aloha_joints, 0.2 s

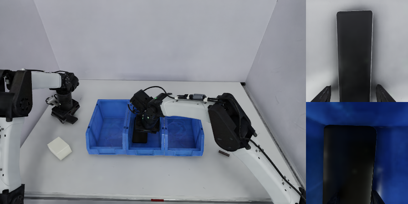R joints 51 145 121 -42 6 48, 379 42 22, 33 24 -91, 7 -97 -23, 41. L joints -3 131 98 -51 -14 -67, 457 423 16, 10 25 -96, 91 -41 -1, 62. Camera -179 -6 675, 76 1 -66, 2 -100 0
[-0.044, 2.289, 1.704, -0.886, -0.251, -1.178, 0.65, 0.896, 2.539, 2.116, -0.739, 0.110, 0.843, 0.44]

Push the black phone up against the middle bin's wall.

[-0.044, 2.289, 1.704, -0.885, -0.252, -1.178, 0.30, 0.897, 2.509, 2.156, -0.797, 0.115, 0.845, 0.44]
